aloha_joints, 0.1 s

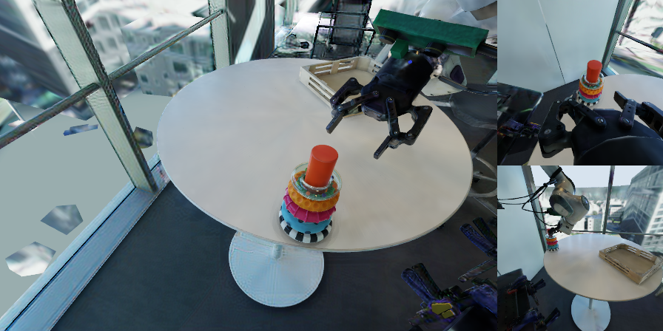R joints 1 12 3 -126 59 111 46, 483 225 169, -18 80 -57, 98 21 0, 88. Camera 291 530 438, 61 -34 -71, -49 -87 0
[0.020, 0.210, 0.051, -2.205, 1.031, 1.935, 0.799, 1.00]

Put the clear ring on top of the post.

[0.011, 0.225, 0.060, -2.189, 1.025, 1.930, 0.805, 1.00]
